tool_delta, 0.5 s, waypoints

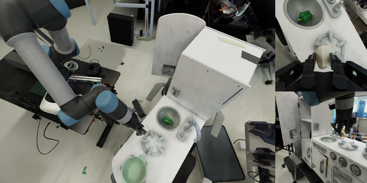R 23 684 190, 49 86 -12, 34 -32 -88, 30. Camera 802, 0 86 52, 100 0 0

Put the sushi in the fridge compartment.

R643308517482523581471
